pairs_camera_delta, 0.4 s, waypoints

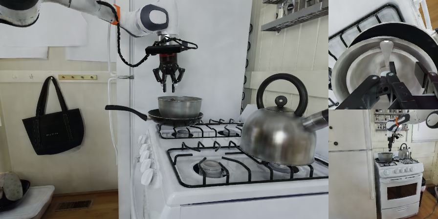R 21 -85 808, 3 97 23, -94 -5 33, 35. Camera 244, 3 -98 -17

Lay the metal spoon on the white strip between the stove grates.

position x=+42 y=-1 z=+9 rotation rx=-0.5 ry=-2.8 rz=-0.3 grip=+1
